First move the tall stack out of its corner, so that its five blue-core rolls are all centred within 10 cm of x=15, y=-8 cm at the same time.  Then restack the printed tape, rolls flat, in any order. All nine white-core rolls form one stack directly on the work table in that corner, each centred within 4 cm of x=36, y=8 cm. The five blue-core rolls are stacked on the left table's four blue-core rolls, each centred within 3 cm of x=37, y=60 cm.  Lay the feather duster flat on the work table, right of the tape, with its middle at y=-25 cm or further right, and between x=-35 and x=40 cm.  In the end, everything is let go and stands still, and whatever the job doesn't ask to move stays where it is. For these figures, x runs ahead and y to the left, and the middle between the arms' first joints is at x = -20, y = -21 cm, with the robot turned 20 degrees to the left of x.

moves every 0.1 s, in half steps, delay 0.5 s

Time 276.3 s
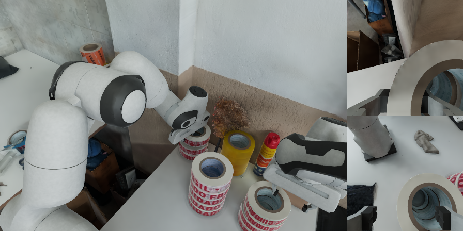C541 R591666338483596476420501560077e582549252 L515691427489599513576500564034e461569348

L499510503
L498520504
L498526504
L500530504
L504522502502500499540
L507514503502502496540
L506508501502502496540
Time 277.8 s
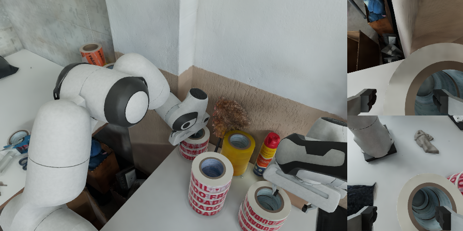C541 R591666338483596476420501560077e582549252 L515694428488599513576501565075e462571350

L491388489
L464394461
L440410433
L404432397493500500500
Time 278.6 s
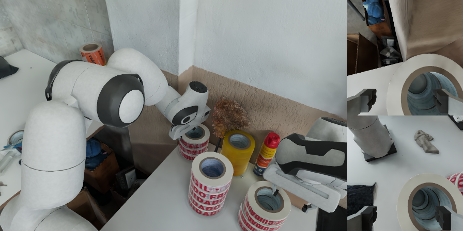C541 R591666338483596476420501560077e582549252 L513682427489598516577498564075e457564342

L333420504500502493500
L343420543500502493500
L353426562501502494500
L362432573
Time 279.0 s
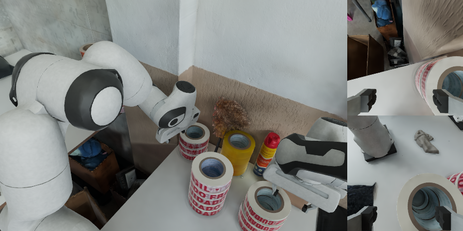C541 R591666338483596476420501560077e582549252 L494676415489598514576499565075e449556331

L368434579
L374434585495502496500
L374434589492502495500
L376436593492502495500
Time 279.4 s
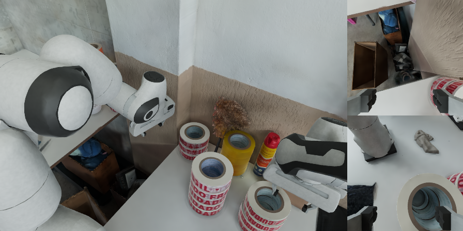C541 R591666338483596476420501560077e582549252 L472666421491598516576496565075e441552323

L377442597492504495500
L377446602492504495500
L379448605491504494500
L378450608491504494500
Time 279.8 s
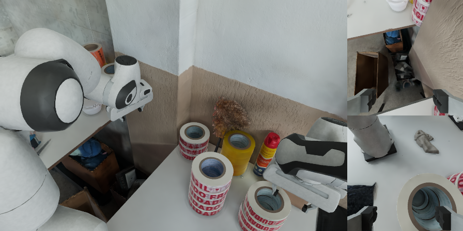C541 R591666338483596476420501560077e582549252 L450656434492598519576494565075e437551323

L379448609491504494500
L379448612493504493500
L380448614493504493500
L383448615493504493500
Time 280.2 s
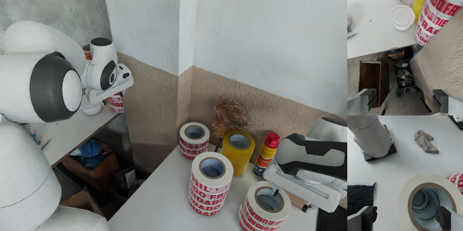C541 R591666338483596476420501560077e582549252 L430647448492598519576494565075e434553329

L384448616495506491500
L413460607495506491500
L441470599495506491500
L485486594495506491500
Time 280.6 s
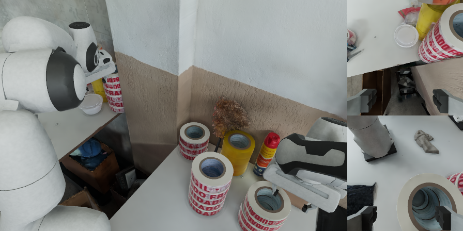C541 R591666338483596476420501560077e582549252 L409638463492598519575494566075e431558339

L516494591495506491500
L548506590496506490500
L567512590496504490500
L578534588496502490500
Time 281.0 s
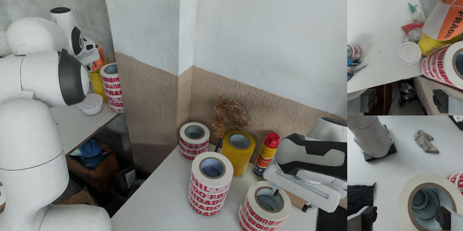C541 R591666338483596476420501560077e582549252 L392632477492598518575494566075e427566352

L581552586496502490500
L566558572496500490500
L550558558496500490500
L528534537496498490500
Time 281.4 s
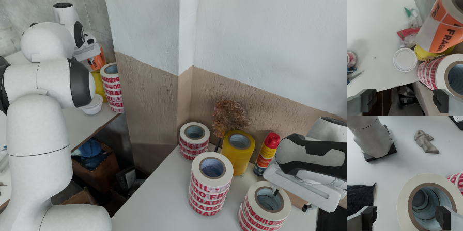C541 R591666338483596476420501560077e582549252 L397633490492598518576494564075e427578363

L514508519498498489500
L507490507498498489500
L504480500498498489500
L503480498498498489500
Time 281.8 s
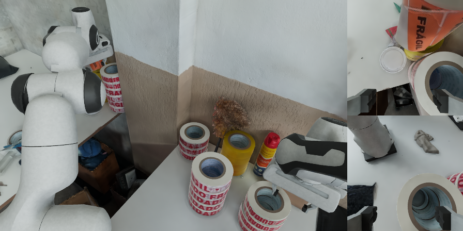C541 R591666338483596476420501560077e582549252 L406643500492598517577495564075e428588371

L502484496496500490500
L501490497498500492500
L502496499499500494500
hold
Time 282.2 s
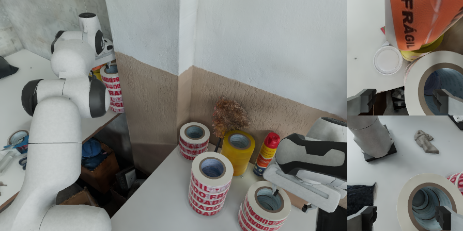C541 R591666338483596476420501560077e582549252 L407645502492598518577495564075e428593374

L503504501
L503504501
hold
hold
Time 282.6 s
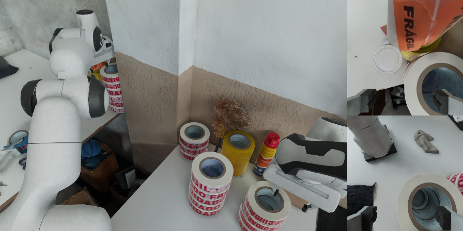C541 R591666338483596476420501560077e582549252 L407643501495598517576493565075e428593374

hold
hold
hold
hold
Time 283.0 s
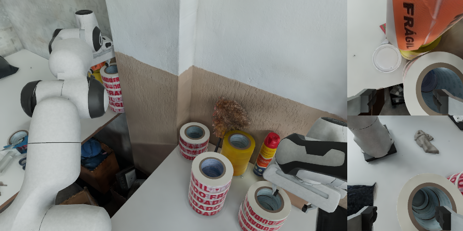C541 R591666338483596476420501560077e582549252 L408644502497599516576492565075e427594374

L504516502
L509532506
L513552510
L517568513
L516566514
L513558513
L512542512
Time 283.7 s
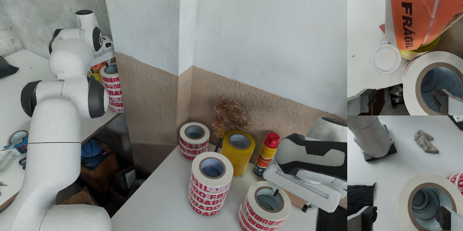C541 R591666338483596476420501560077e582549252 L408644502497599516576492564075e427595375

L510530508
L507516507504498502460
L506510506504498502460
L505506504504498502460
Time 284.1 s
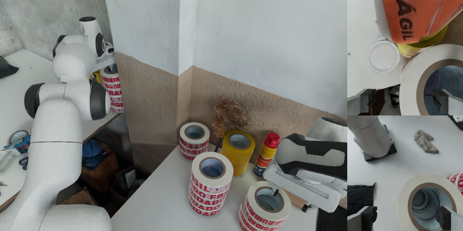C541 R591666338483596476420501560077e582549252 L409653503497599515577493564075e428598376

L505504504504498502460
L505504504504498502467
L505504504504498502467
L505504504504498502467
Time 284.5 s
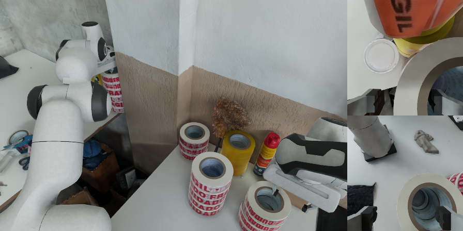C541 R591666338483596476420501560077e582549252 L410656503497599515577493564041e428599377

L503482501
L502462499
L488452484
L476444468
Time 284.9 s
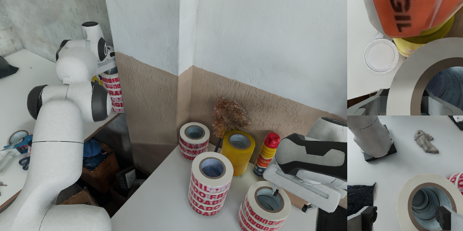C541 R591666338483596476420501560077e582549252 L410656503497599515577493563034e428599377

L448442435
L426446407
L409452371497500502490
L401454343
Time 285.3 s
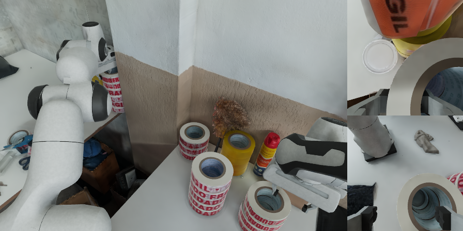C541 R591666338483596476420501560077e582549252 L411656504497599516577492563034e428598376

L434462324494502501490
L471468316495502503490
L540482320495504503490
L593494327498506504490
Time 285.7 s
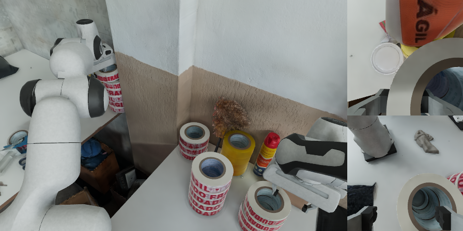C541 R591666338483596476420501560077e582549252 L399651495495598517576493565034e427586369

L637504341498504504490
L655510351
L659510358500500504490
L653510363500500504490
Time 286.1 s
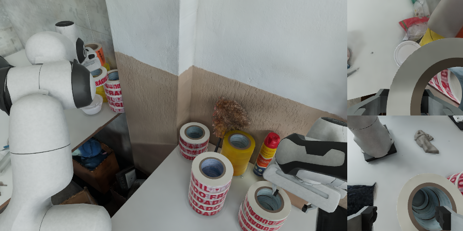C541 R591666338483596476420501560077e582549252 L391649478494599514575495566034e427572358

L646508368
L642508372500500504490
L639508375
L638508377
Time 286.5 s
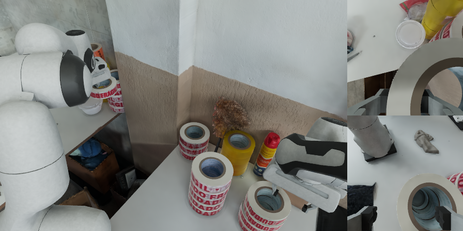C541 R591666338483596476420501560077e582549252 L412653460493599512576497564034e432561343

L638508377
L638510380505500504490
L634510382507500503490
L633510385507500503490
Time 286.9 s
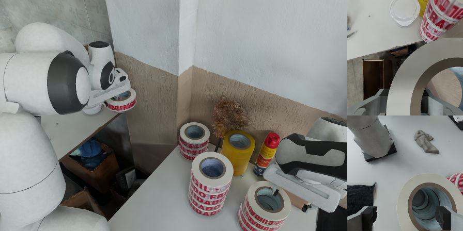C541 R591666338483596476420501560077e582549252 L435657444492599510577500564034e436555332

L632512386507500503490
L631512389
L632514402
L632514414
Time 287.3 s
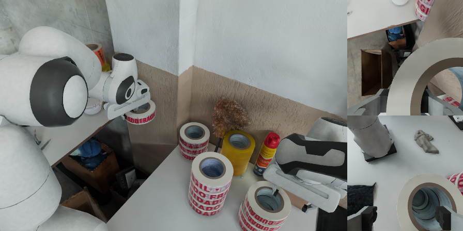C541 R591666338483596476420501560077e582549252 L458662428492599509577500564034e439552324

L627514459
L621516503
L607518559
L599520599
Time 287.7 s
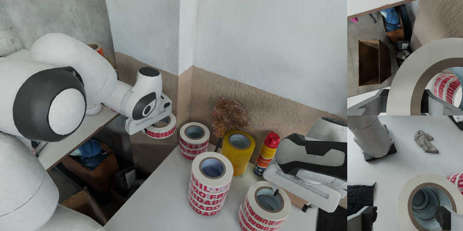C541 R591666338483596476420501560077e582549252 L483667410492599509577501564034e442551319

L589528621
L585538626
L565548601499498506490
L549556576498498508490
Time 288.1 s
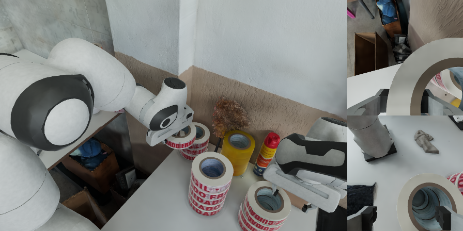C541 R591666338483596476420501560077e582549252 L501669407492599511577499564034e447553324

L530548549500498507490
L517534532500498507490
L511512521501498506490
L506494517503500505490
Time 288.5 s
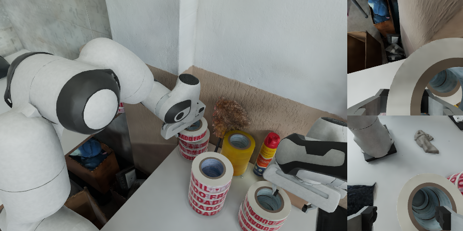C541 R591666338483596476420501560077e582549252 L511674420494599512577497564034e453559335

L504484514506500506490
L503482512506500506490
L502484511504500507490
L501484509503500505490
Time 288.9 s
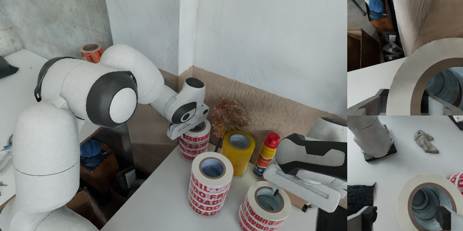C541 R591666338483596476420501560077e582549252 L515683425493599509576499564034e458565343

L500486507
L499490503
L498494501
L497496499
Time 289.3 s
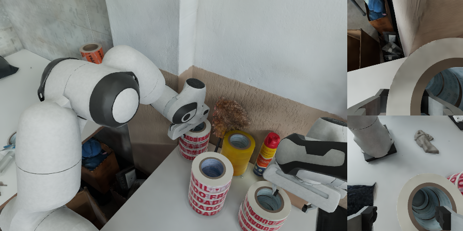C541 R591666338483596476420501560077e582549252 L515682426492599511577499564034e459565344

hold
hold
hold
hold
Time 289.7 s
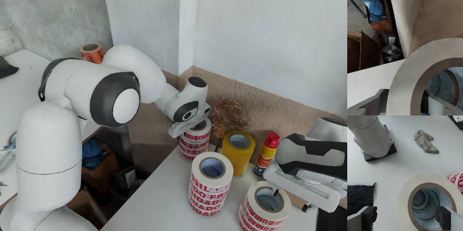C541 R591666338483596476420501560077e582549252 L515681427491599511577500564034e459565344

hold
L499510498
L502518499
L502526499
L502532499
L502530499502500499540
L503524501502500499540
L504518502502500496540
L504518502501500497523
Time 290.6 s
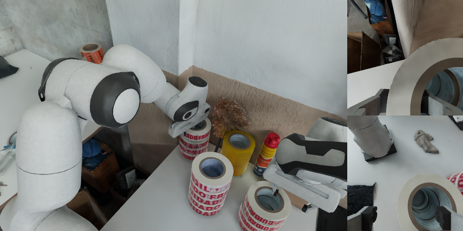C541 R591666338483596476420501560077e582549252 L515681427490599511577500564034e459565344

L504518502
L503518501
L503518501
L503518501
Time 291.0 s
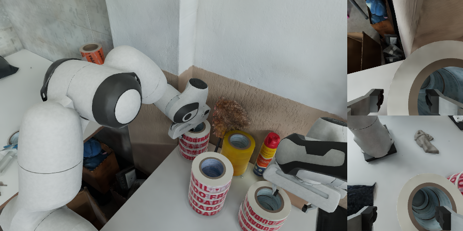C541 R591666338483596476420501560077e582549252 L515683427489599511576501565075e459566345

L502490499
L502458499
L497420495
L491390489
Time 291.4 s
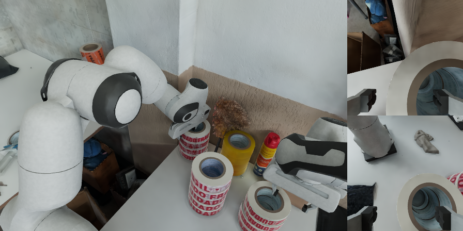C541 R591666338483596476420501560077e582549252 L515683427490599511576501565075e460566345

L463394459
L437410433
L399432398494502499500
L366448374494504499500
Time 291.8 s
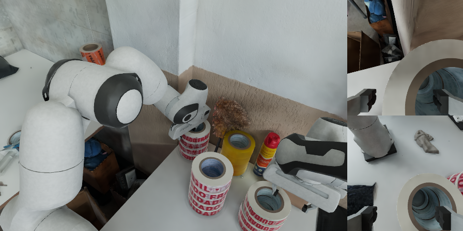C541 R591666338483596476420501560077e582549252 L516682428491599512576499565075e459565344

L337450391494504499500
L321446420497504495500
L320444475499502494500
L324446519500502493500
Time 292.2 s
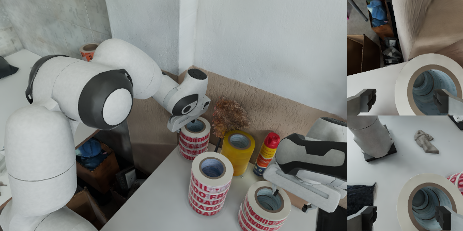C541 R591666338483596476420501560077e582549252 L511670425490599514576498565075e454559335

L336450554500504493500
L347456576499504494500
L358462585499504494500
L363462594499506494500
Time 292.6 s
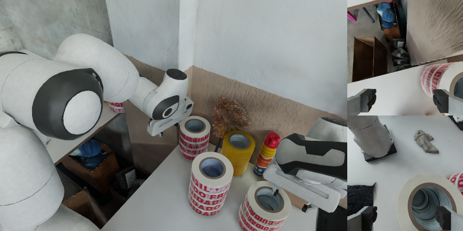C541 R591666338483596476420501560077e582549252 L488664415490599512576500565075e445552323

L367464601497506495500
L367468605495506496500
L368470610493504497500
L369472611492504495500
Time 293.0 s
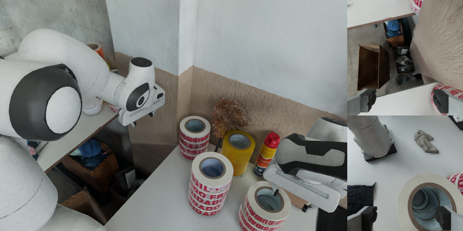C541 R591666338483596476420501560077e582549252 L463657426491599514575497566075e438551319

L368472614492504495500
L368472614492506495500
L368472617492506495500
L369470618491506494500
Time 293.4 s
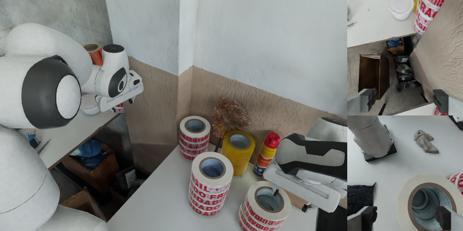C541 R591666338483596476420501560077e582549252 L440651441492598517575495566075e435552325

L368470621493506493500
L367470624493506493500
L392476618495506491500
L418482611495506491500
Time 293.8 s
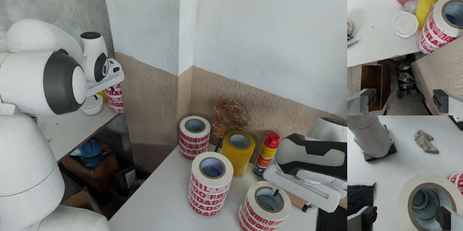C541 R591666338483596476420501560077e582549252 L419646456492598517575495566075e433557336

L466494605495508491500
L505502600495508491500
L545510599495508491500
L567516597496506490500
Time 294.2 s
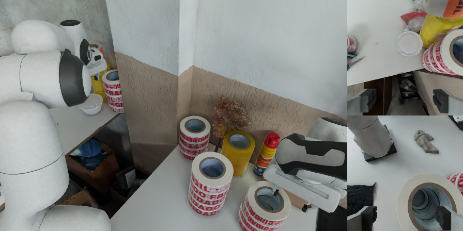C541 R591666338483596476420501560077e582549252 L396641474492598516574495567075e429566351

L574536593498504492500
L576554589498502492500
L561560573498500492500
L545558557498500492500
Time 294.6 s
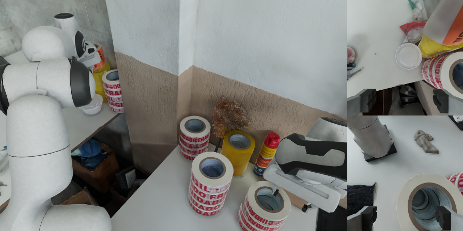C541 R591666338483596476420501560077e582549252 L395642487493599515576495565075e427577363

L525534536498500492500
L508510521498500492500
L501490509496500490500
L499480503496498490500
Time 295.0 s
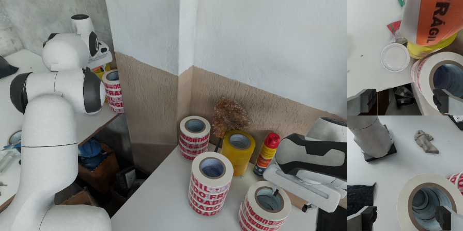C541 R591666338483596476420501560077e582549252 L405649497493599515577496564075e428587370

L497480499496498490500
L497484499498498489500
L497492499498500492500
hold
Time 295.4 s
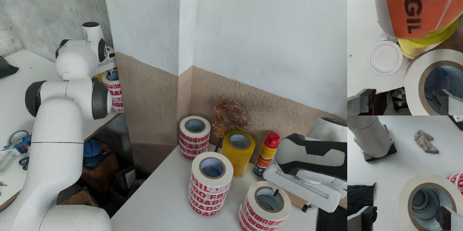C541 R591666338483596476420501560077e582549252 L408656502492599515577496564075e429596375

hold
L506504501
L504502500
hold
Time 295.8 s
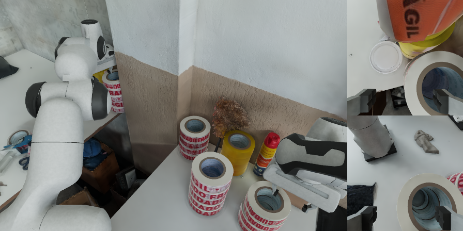C541 R591666338483596476420501560077e582549252 L408653502495599514576495565075e428597376

hold
L499496498
L499496498
hold
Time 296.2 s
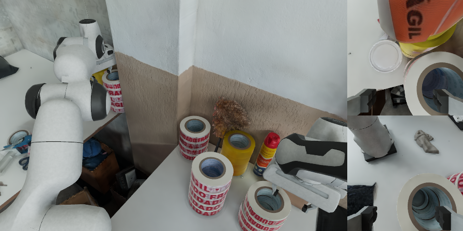C541 R591666338483596476420501560077e582549252 L408654502496599514576494565075e428598376

hold
hold
hold
hold
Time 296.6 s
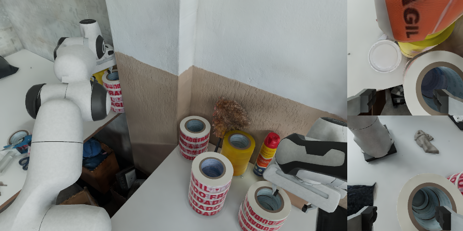C541 R591666338483596476420501560077e582549252 L408654502496599514577494564075e428598376

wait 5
L504516502502500499500
L511534507503500498500
L513556510
L518572515
L518574517
L517568520
L513554518
L512542516506498499500
L509528515506498499460
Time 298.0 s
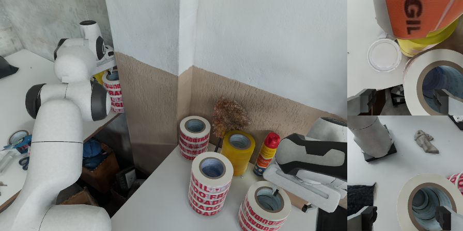C541 R591666338483596476420501560077e582549252 L409657502497599513576494564075e428599376

L509518515506498499460
L507514515507498500460
L506512513506498501460
L506512513506498501468
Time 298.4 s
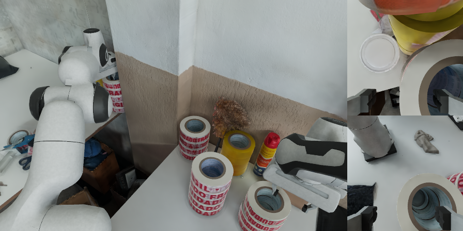C541 R591666338483596476420501560077e582549252 L410665502498599512577494564075e428601377

L506512513506498501468
L506512513506498501468
L504490510
L504470507
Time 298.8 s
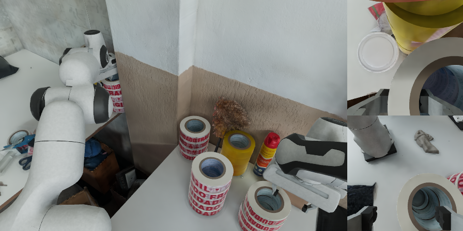C541 R591666338483596476420501560077e582549252 L410666502498599512577493564034e428602378

L493460493
L479452478
L452450445
L428450413499498503490
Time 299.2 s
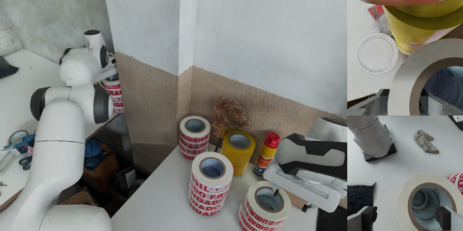C541 R591666338483596476420501560077e582549252 L410666503498599514577493564033e428602378

L408450373
L399450344
L430452325495502503490
L465456313494504501490
